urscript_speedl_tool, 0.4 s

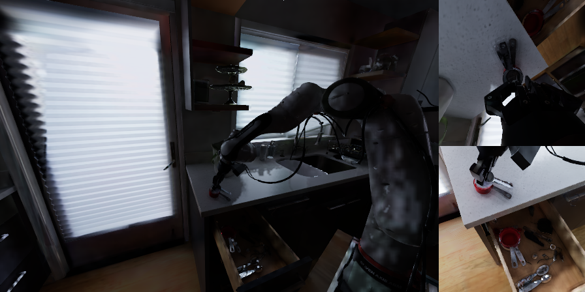R -15 449 724, -35 94 0, -42 -16 -89, 21. Camera 525, 0 27 96, 100 -1 0

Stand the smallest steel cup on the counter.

speedl(in_tool([0.000, -0.001, 0.000, 0.01, 0.00, 0.01]), a=5)
rq_move(202)
